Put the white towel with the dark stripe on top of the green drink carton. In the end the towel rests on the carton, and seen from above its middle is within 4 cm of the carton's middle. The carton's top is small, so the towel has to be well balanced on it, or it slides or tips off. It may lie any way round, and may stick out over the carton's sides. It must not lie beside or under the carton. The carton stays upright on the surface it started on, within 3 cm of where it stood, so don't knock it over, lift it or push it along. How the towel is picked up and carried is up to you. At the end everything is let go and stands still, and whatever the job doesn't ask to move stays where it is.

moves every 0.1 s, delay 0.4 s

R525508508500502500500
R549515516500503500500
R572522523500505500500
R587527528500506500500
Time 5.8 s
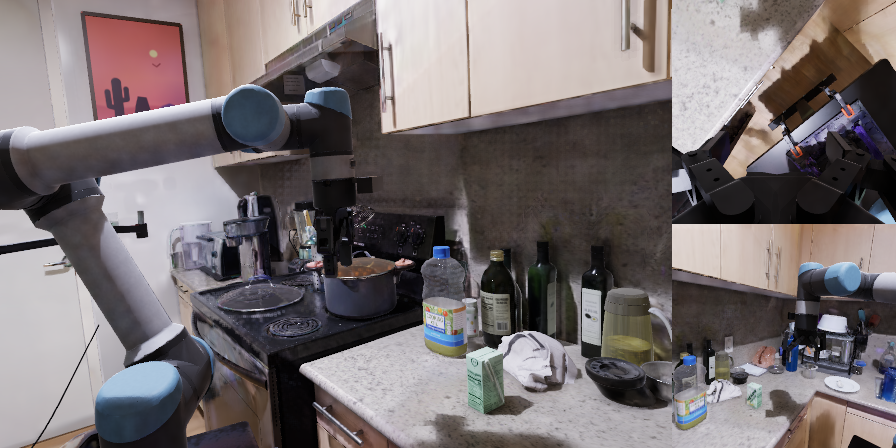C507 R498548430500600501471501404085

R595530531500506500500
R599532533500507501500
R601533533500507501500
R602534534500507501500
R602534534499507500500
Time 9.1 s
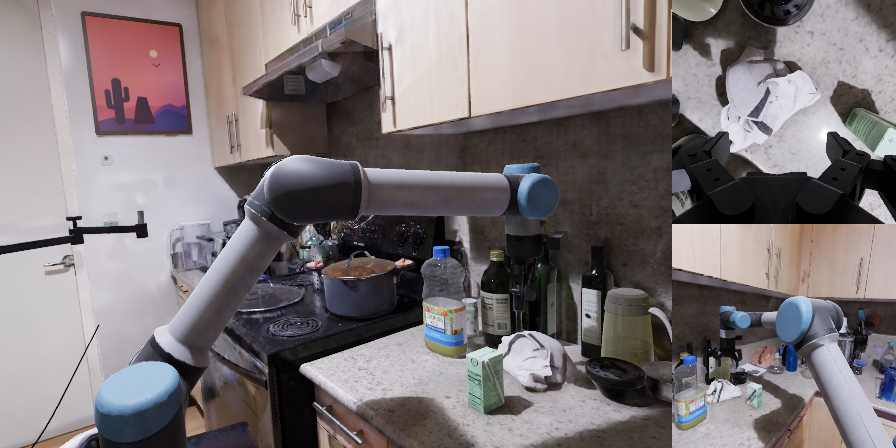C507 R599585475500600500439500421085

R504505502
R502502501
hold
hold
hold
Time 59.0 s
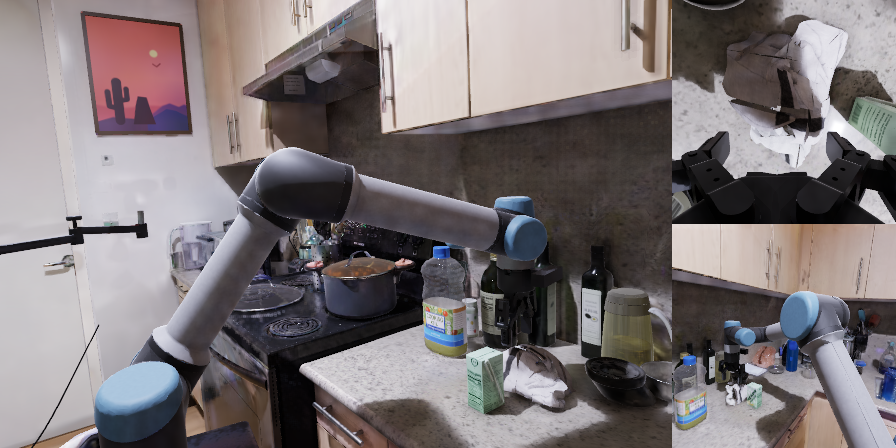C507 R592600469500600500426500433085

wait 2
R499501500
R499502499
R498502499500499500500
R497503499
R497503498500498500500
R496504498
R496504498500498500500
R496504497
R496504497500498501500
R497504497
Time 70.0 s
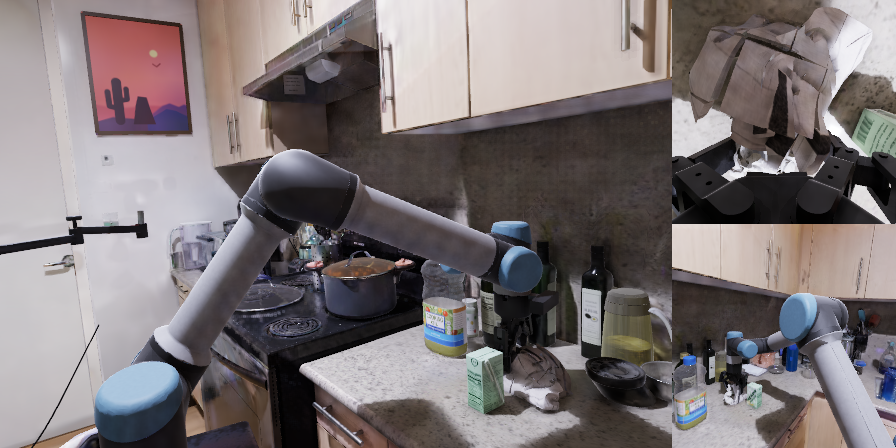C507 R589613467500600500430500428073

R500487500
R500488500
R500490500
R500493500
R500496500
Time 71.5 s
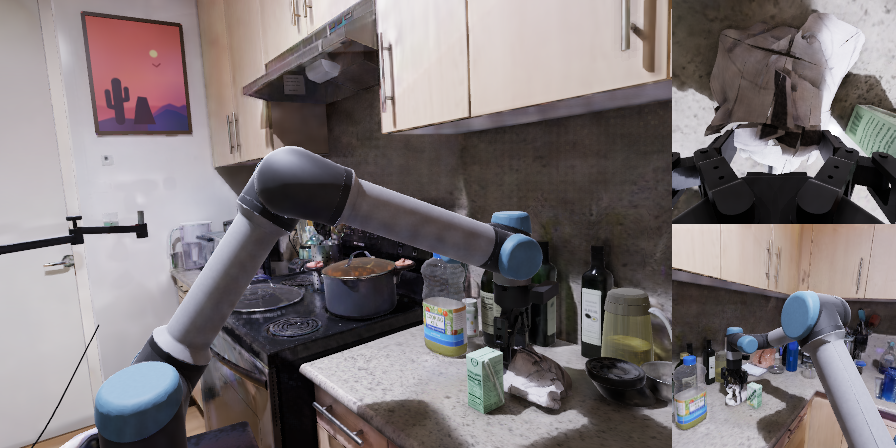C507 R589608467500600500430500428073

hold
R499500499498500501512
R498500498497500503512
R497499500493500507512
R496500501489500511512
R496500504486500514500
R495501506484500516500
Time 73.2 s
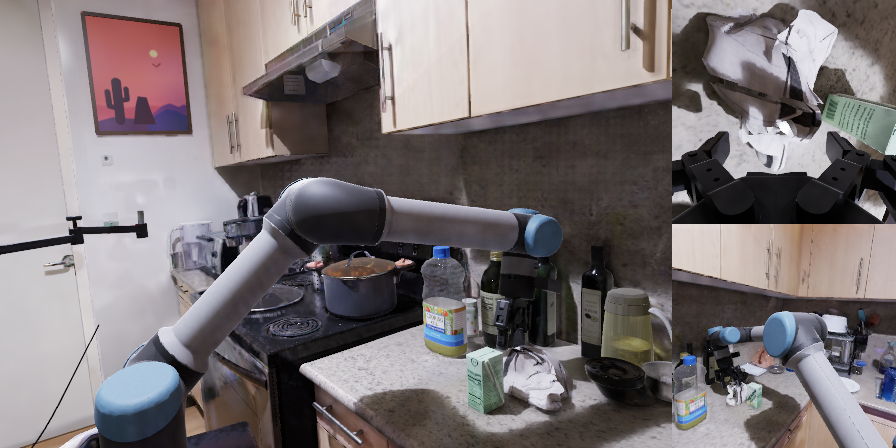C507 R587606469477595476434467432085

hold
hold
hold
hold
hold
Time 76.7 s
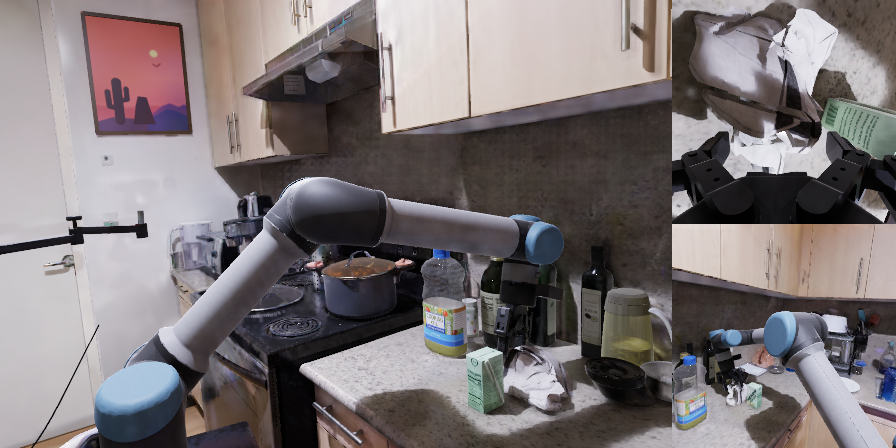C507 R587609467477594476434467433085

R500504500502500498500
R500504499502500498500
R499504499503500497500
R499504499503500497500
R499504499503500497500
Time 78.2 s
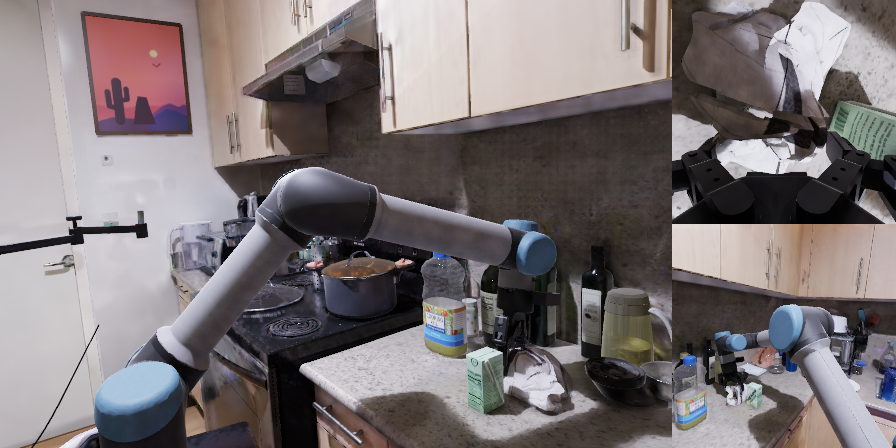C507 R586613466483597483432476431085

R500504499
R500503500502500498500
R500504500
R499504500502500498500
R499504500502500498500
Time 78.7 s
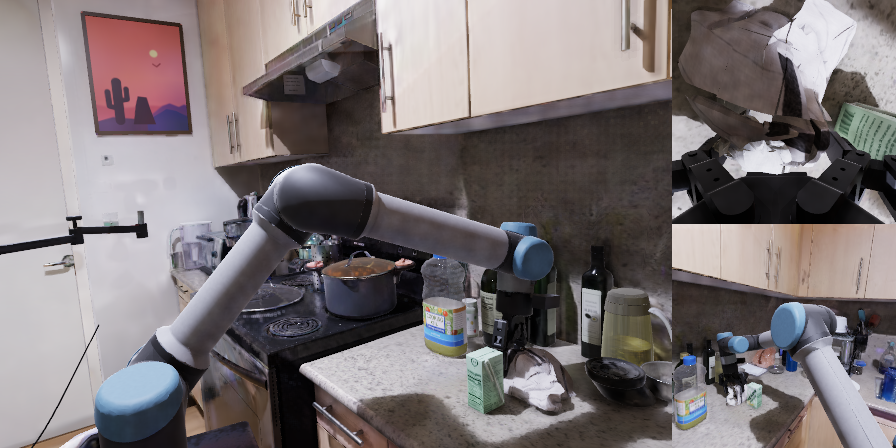C507 R586614466486598486432480430085

R499505500503500497500
R500505500503500497500
R500505500503500497500
R500504500
R500503500
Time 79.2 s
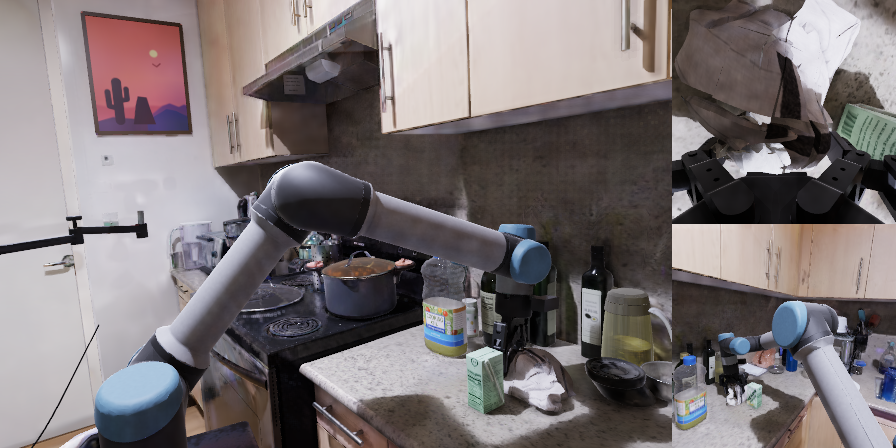C507 R586615466488598487431482429085

hold
hold
hold
hold
hold
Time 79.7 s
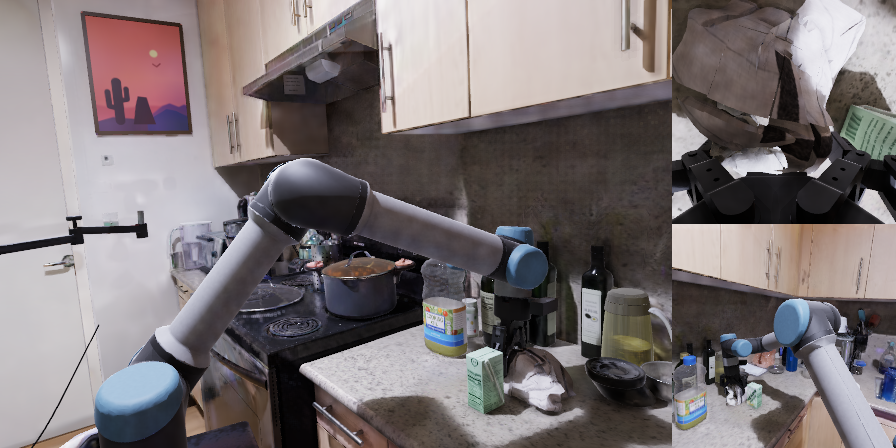C507 R586616466490599490431486429085

hold
hold
hold
hold
hold
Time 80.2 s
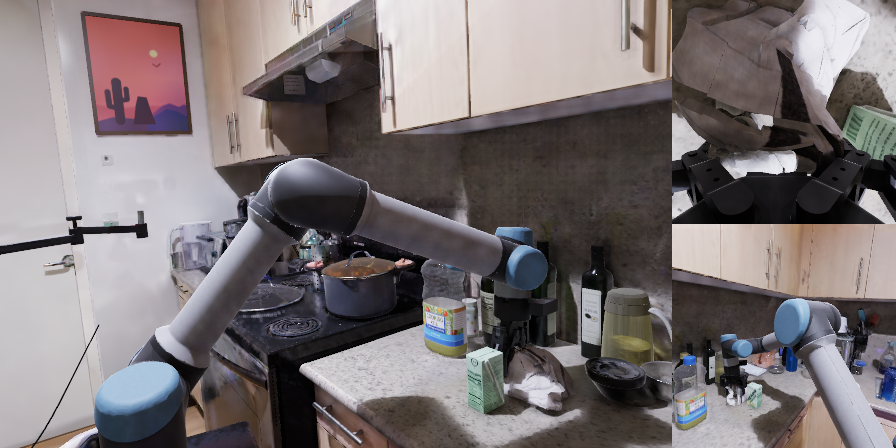C507 R586616466491599490431487429085

hold
hold
hold
hold
hold
hold
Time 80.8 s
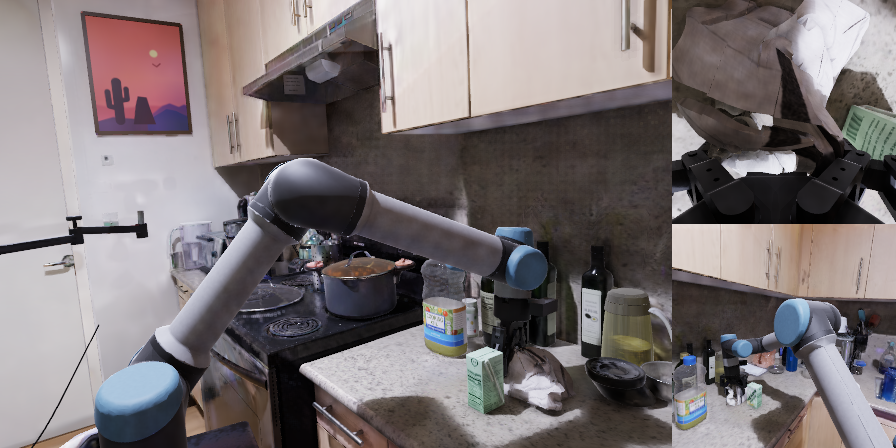C507 R586616466490599490431486429085

hold
hold
hold
hold
hold
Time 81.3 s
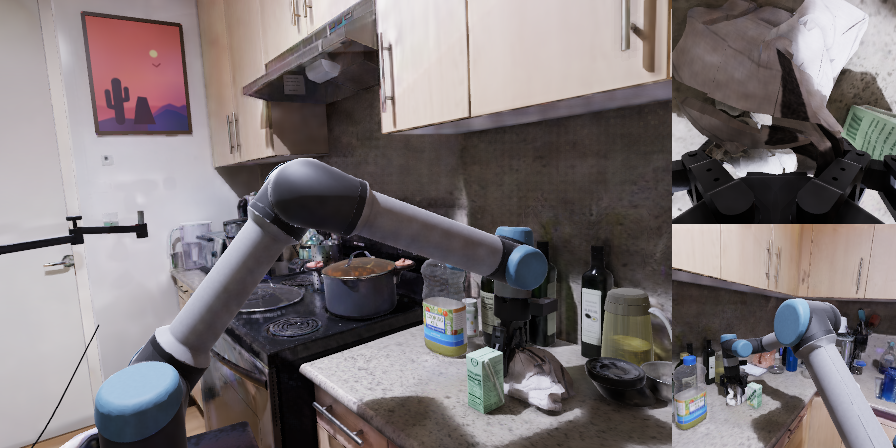C507 R586616466491599490431486429085

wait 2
R500500500500500500483
R500499500500500500483
R500498500500500500483
R500497500
R500497500500500500495
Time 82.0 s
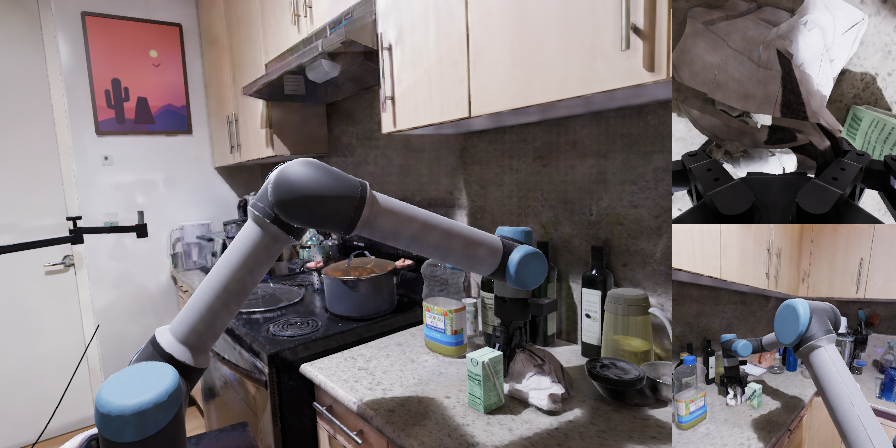C507 R586616466491599490431486429085

hold
hold
hold
hold
hold
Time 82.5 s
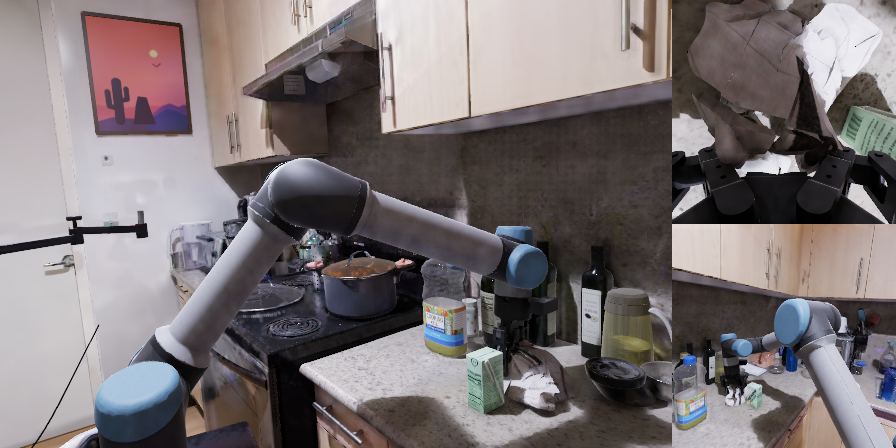C507 R586616466491599490431487429068

hold
hold
hold
hold
hold
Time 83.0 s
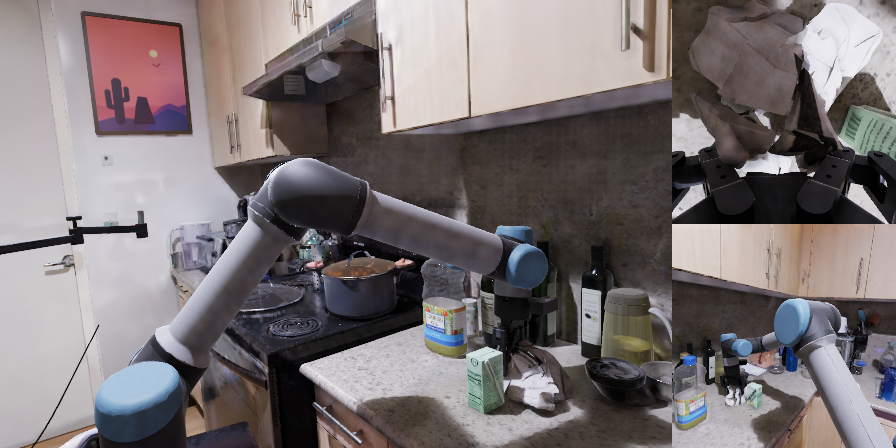C507 R586616466490599490431486429068

hold
hold
hold
R500499500500500500493
R500497500500500500493
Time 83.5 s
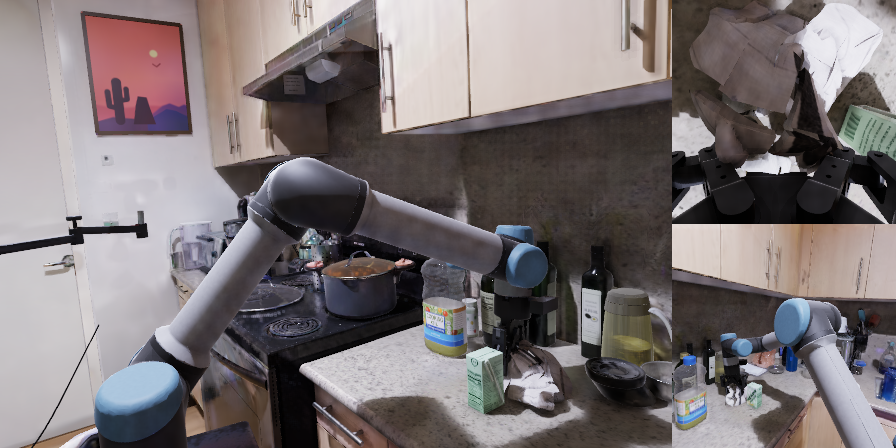C507 R586615466491599490431486429068

R500493500500500500493
R500490500
R500488500
R500487500
R500486500
R500485500
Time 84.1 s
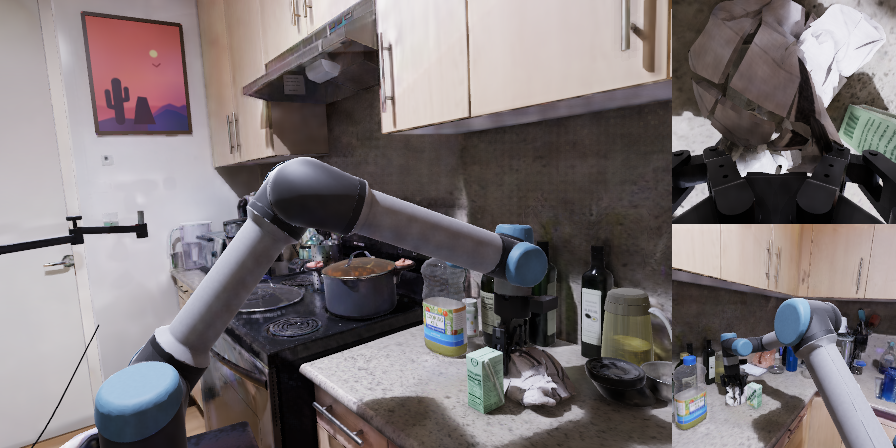C507 R586615466491599490431486429062

R500488500
R500491500
R501494500
R501497500
R501498500
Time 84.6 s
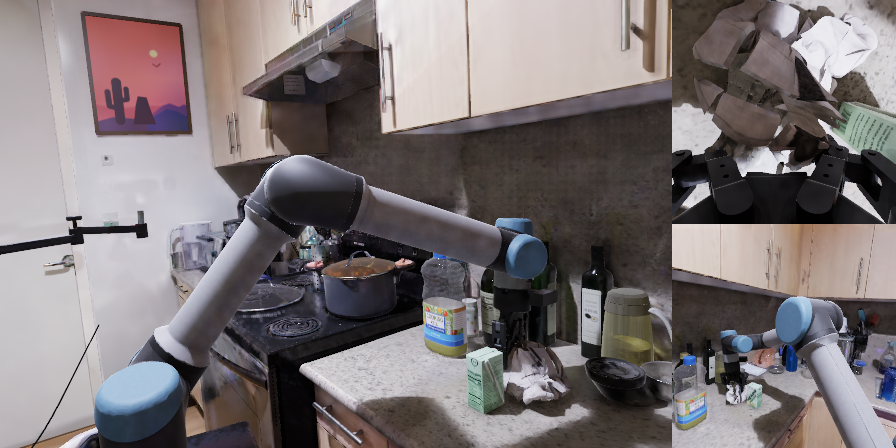C507 R586611466490599490431486429062

hold
hold
hold
hold
hold
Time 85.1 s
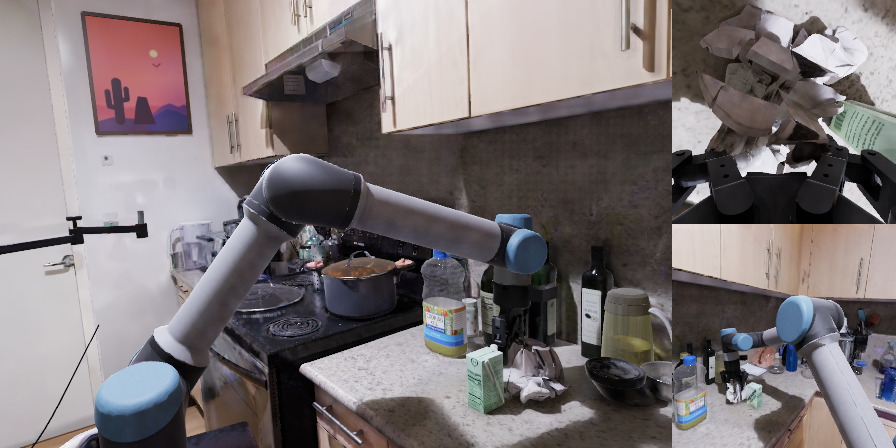C507 R586609466491599490431486429062

hold
hold
hold
hold
hold
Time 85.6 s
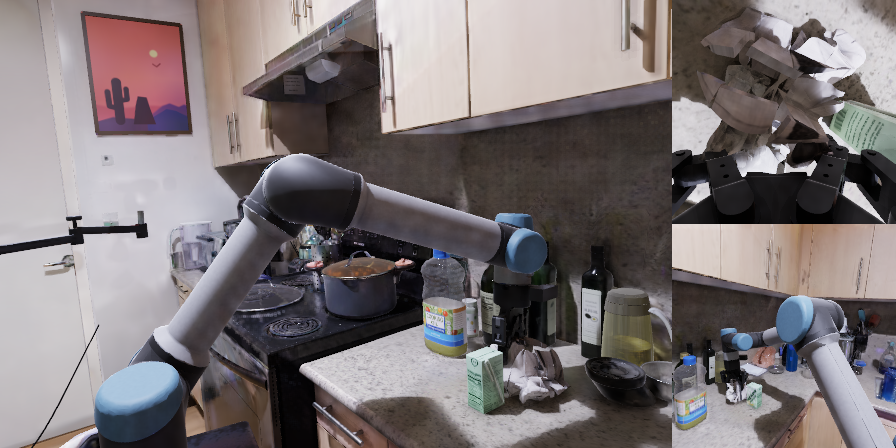C507 R586609466491599490431486429062

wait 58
R500488500
R501475501
R501463501
R502453501
R502448501
R502445501
R502444501
R502443501
R502443501
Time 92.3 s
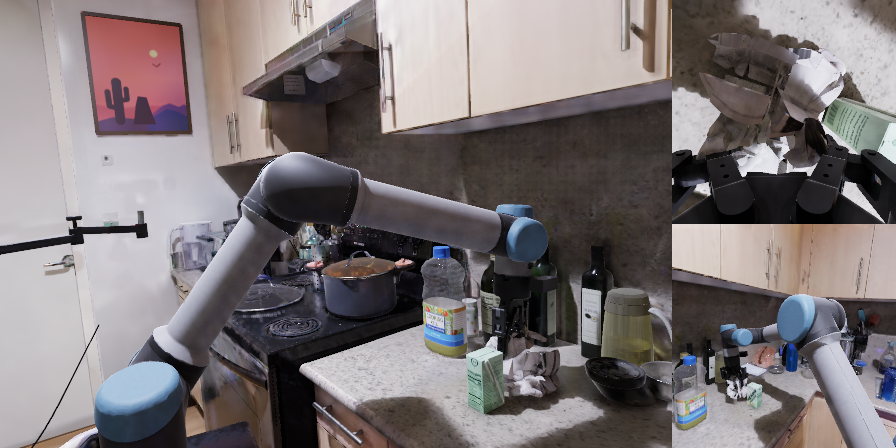C507 R586603466490599490431486429062

R502442501
R501455501
R501467501
R500479501
R500487501
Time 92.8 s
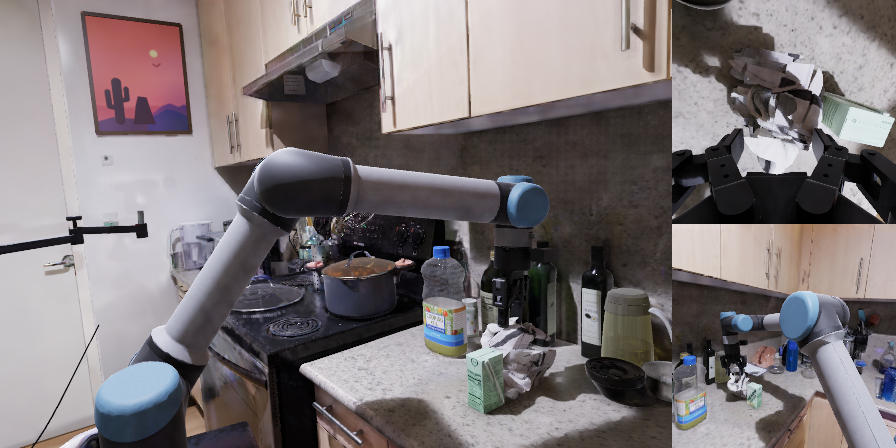C507 R587589466490599490431486429061

R500491501
R500493501
R500495501
R500497501
hold
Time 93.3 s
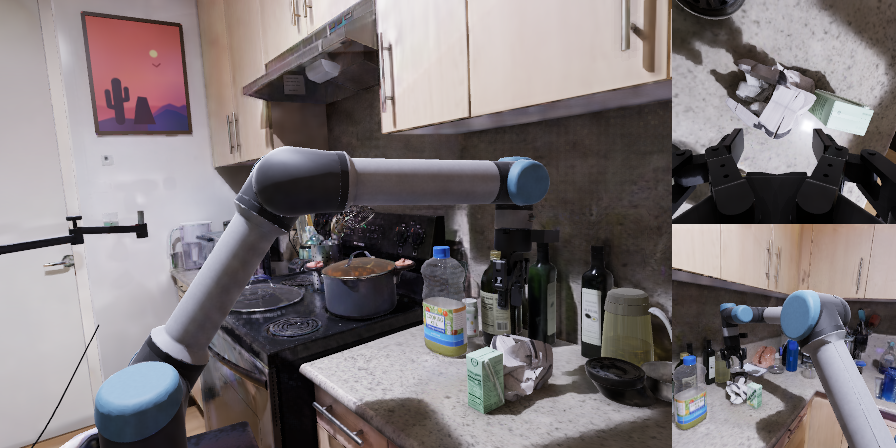C507 R587579466490599490431486429061

hold
hold
hold
hold
R500507497501507499507
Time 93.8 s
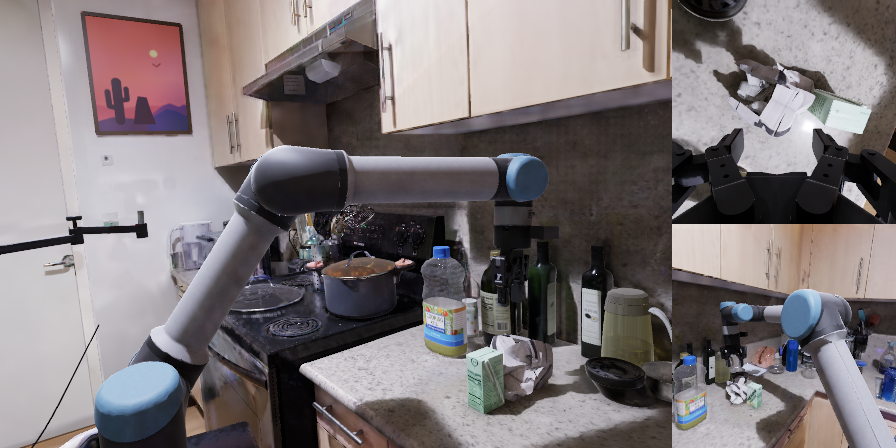C507 R587578466491599490431486429061

R499512495502514497507
R498517492503521495507
R497520490504525494507
R497522489504528494500
R497523488504529494500
R497523488505529494500
R497523488505530493500
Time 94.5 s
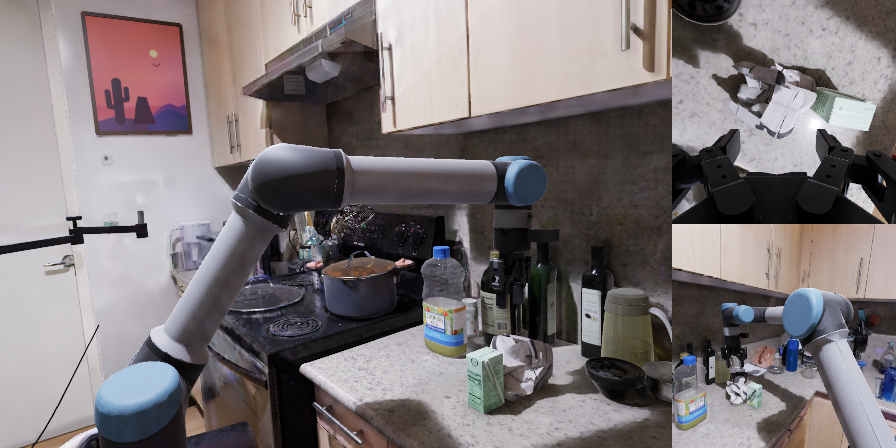C507 R587580466492599492424489436068

R498518490504522495500
R498513493502516497500
R499508495501509498500
R499504497500505499500
R499503497
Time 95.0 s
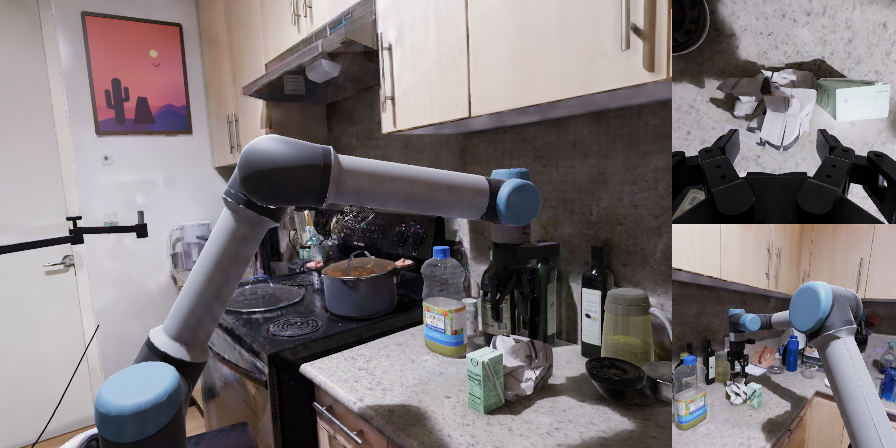C507 R586586463498600499408497460068

R499502498
R500501498
hold
hold
hold
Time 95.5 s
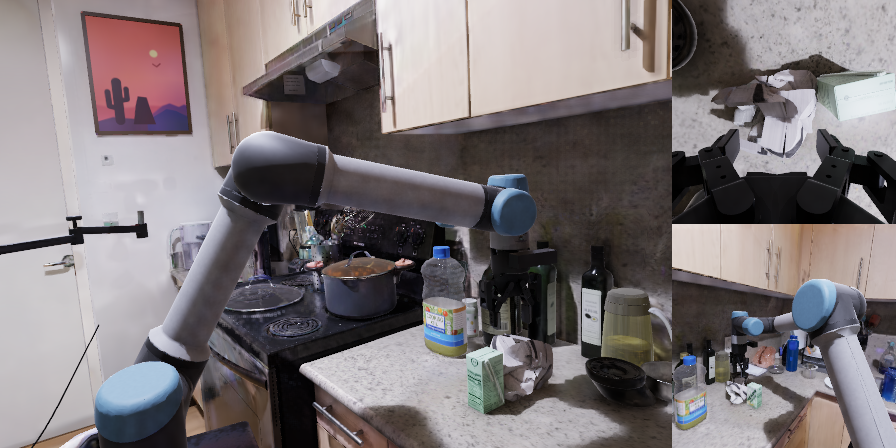C507 R586588462500600500405500470068

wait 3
R501505499499500506493
R502511497497502512493
R501517497496503518493
R500521496494504522490
R498523496495504520500
R496524497495504517500
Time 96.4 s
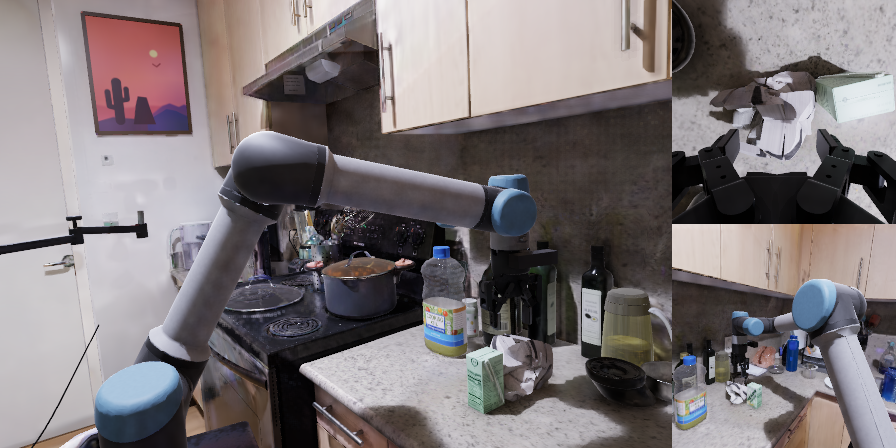C507 R586589461499600500404499471068

R496519498497503512500
R497514499498502508500
R499509499499501504500
R500506500
R500505500
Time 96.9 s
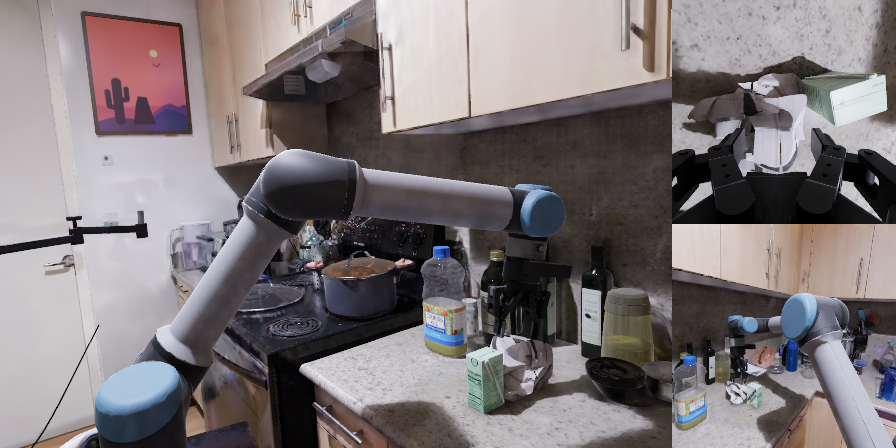C507 R585594460480598495406480474058

R500504500
R500503500
R500502500
hold
hold
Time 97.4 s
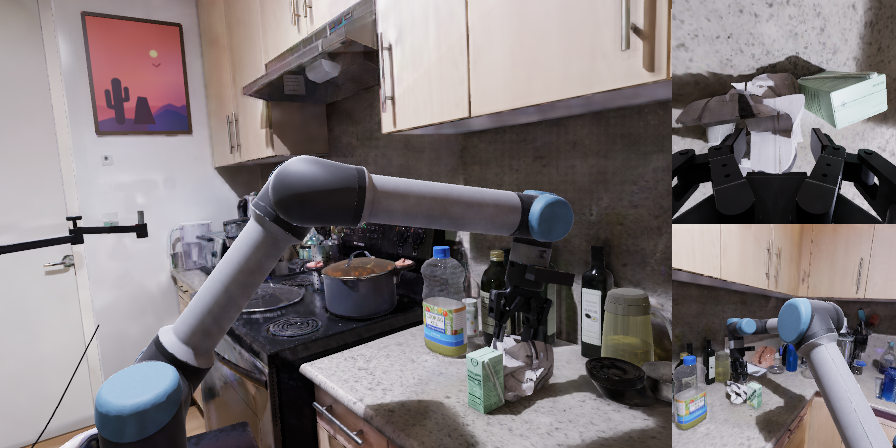C507 R585596460475597494406475476058

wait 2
R500501500
R499502500
R499503500
R499503500
R499503500
R499503500
R499503500
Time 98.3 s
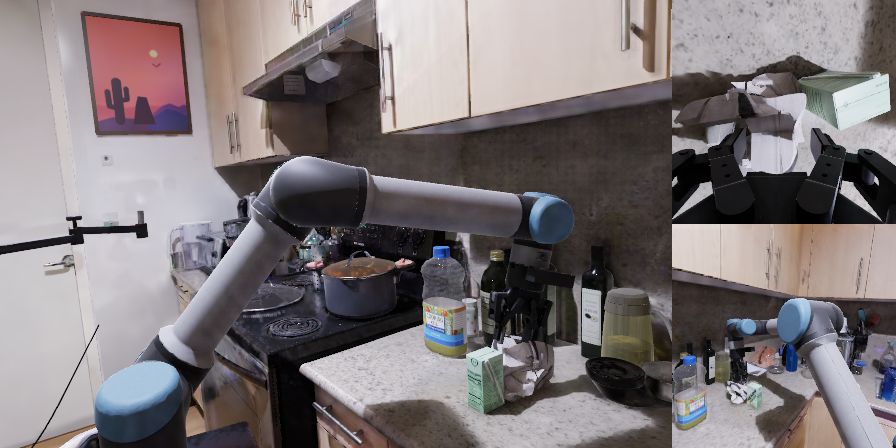C507 R585597460475597494406475476058

R499503500
R499503499
R499503499
R498503499
R498503500
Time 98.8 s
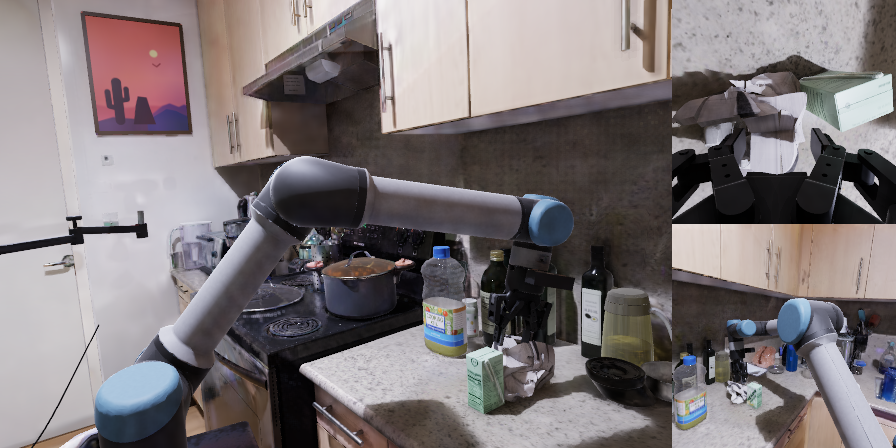C507 R585598460475597494406475476058

R498503500
R499502500
R499502500
R499502500
R499502500
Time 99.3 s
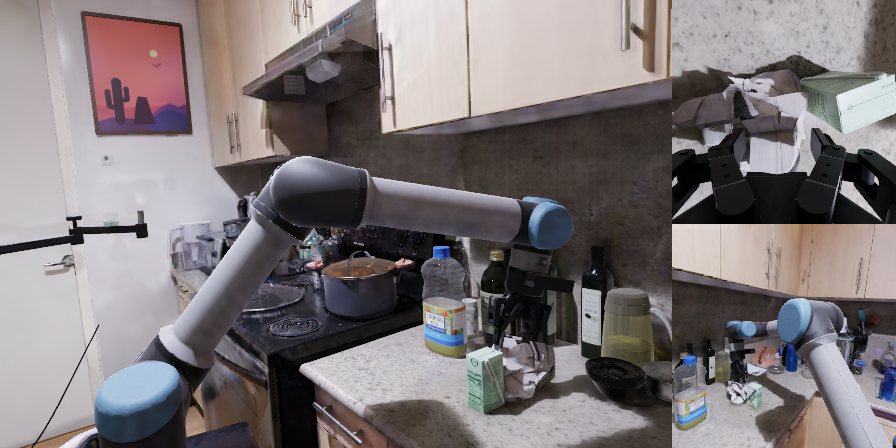C507 R584600460475597494406474476058

R499502500
R499502500
R499502500
R499502500
R499502500
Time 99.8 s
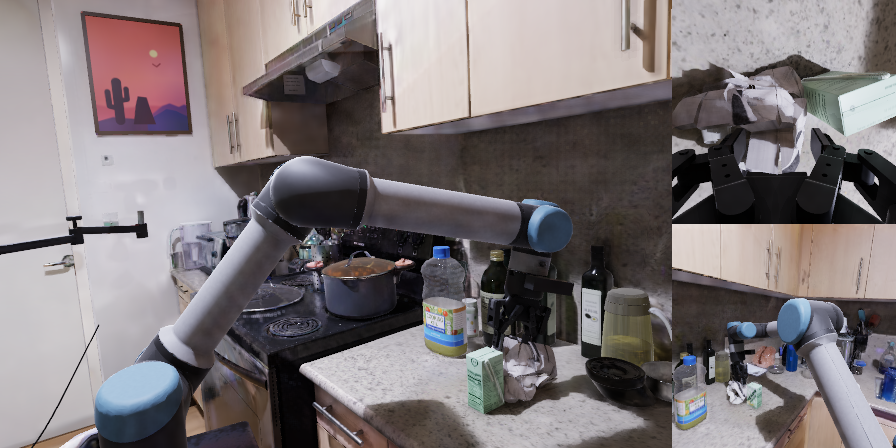C507 R584601460475597494406474476058

R499502499
R500500500
R500500500
hold
hold
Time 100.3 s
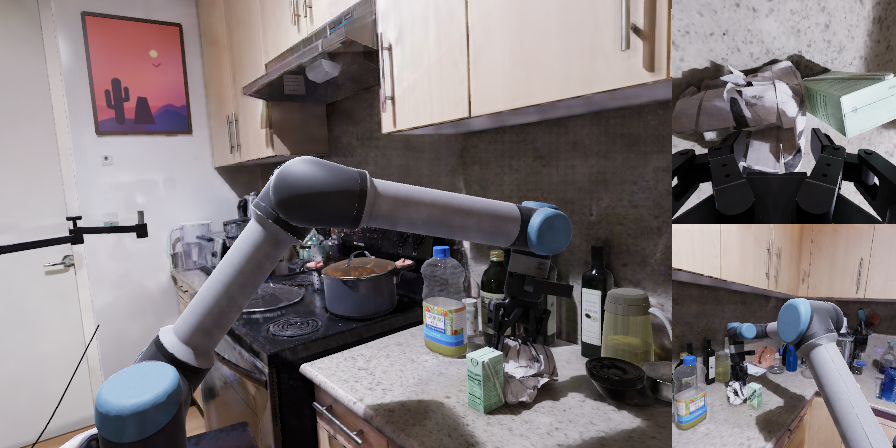C507 R584602460475597494406475476058

hold
R502490501
R504481502
R507473502
R508467503
R507472503499511498500
